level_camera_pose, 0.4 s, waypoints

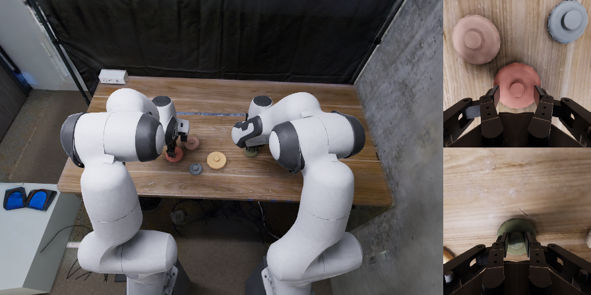R 168 1075 695, 0 100 1, 100 0 -7, 26. L -199 1066 673, 1 100 -1, 0 -1 -100, 52. Camera 1114, 2 84 54, 100 -2 0
R542769424500600501600500493026 L450766418501600499500499400052

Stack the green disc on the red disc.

R541759422500600500600500493000 L459754416522597502503502400085
